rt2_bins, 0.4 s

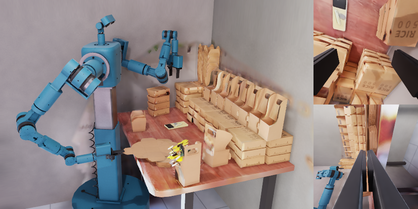R 151 -244 29, 89 46 0, -1 0 -100, 2. L 422 400 335, 0 0 -100, -66 75 0, 72. Camera 512 -1778 896, -9 93 -34, 99 10 0

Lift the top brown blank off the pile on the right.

0 123 123 128 129 128 135 255 128 128 128 128 128 128 0
